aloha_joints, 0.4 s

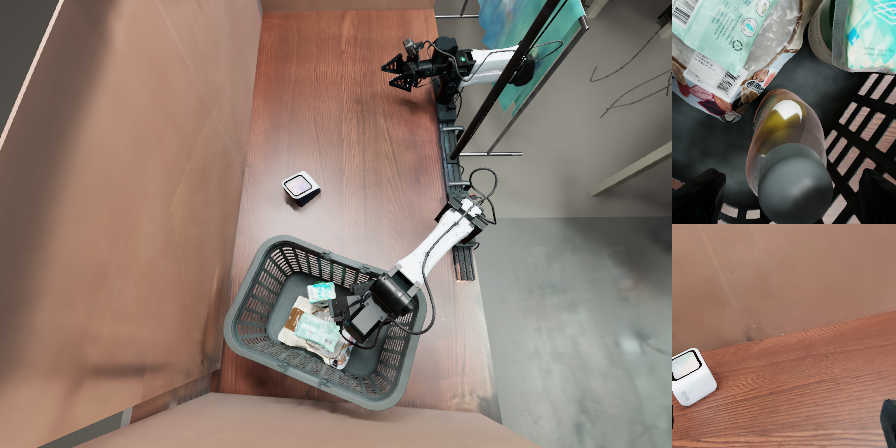R joints 7 0 0 -3 -2 18, 243 -213 201, 99 17 -3, 15 -94 -31, 99. L joints 45 129 131 -82 12 30, 361 553 182, 26 -3 -96, 21 -97 9, 61. Camera 411 651 1072, 1 -35 -94, -100 0 -1
[0.784, 2.252, 2.281, -1.429, 0.208, 0.522, 0.61, 0.121, 0.000, 0.001, -0.061, -0.043, 0.313, 1.00]

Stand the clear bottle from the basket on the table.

[0.786, 2.256, 2.267, -1.421, 0.213, 0.519, 0.60, 0.121, 0.000, 0.001, -0.061, -0.043, 0.313, 1.00]
